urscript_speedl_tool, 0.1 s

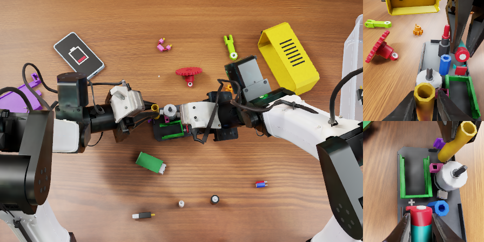R 44 863 280, -66 75 7, -13 -21 97, 18. L -53 855 306, 89 35 29, 31 0 -95, 16. Camera 906, 1 95 31, 100 -1 0

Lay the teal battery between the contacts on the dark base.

speedl(in_tool([-0.001, 0.001, 0.004, 0.00, 0.00, 0.00]), a=5) # right
rq_move(255) # right
speedl(in_tool([-0.002, 0.005, -0.002, -0.01, 0.07, -0.01]), a=5) # left
rq_move(255) # left
